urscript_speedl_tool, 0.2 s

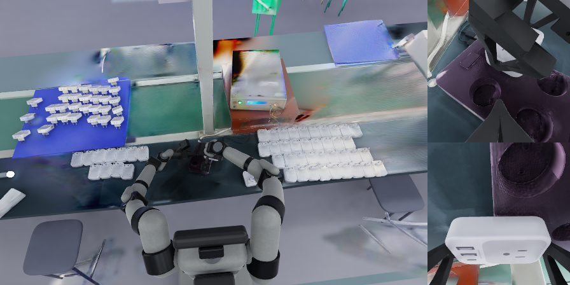R -34 1193 692, 9 93 36, -96 -1 27, 89. L -132 1195 686, 83 50 26, 30 0 -96, 0. Camera 1255, -2 84 54, 100 2 0

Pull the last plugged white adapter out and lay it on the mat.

speedl(in_tool([0.002, -0.001, 0.004, 0.00, 0.00, 0.00]), a=5) # right
rq_move(1) # right
speedl(in_tool([-0.006, -0.003, 0.005, 0.00, 0.00, 0.00]), a=5) # left
rq_move(255) # left
